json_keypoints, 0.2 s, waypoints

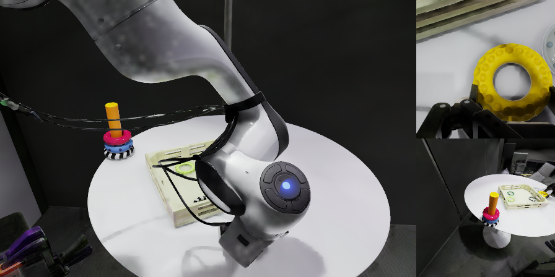R 568 -207 8, 34 40 -85, 76 -65 0, 79. Camera 183 -484 522, 60 64 -47, 73 -68 0
{"arm": {"points": [527.3, -255.0, 109.9, 530.6, -174.5, 8.1, 606.1, -238.7, 8.0]}}

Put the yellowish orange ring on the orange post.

{"arm": {"points": [528.0, -231.2, 154.9, 534.5, -155.8, 53.1, 599.4, -206.4, 53.0]}}
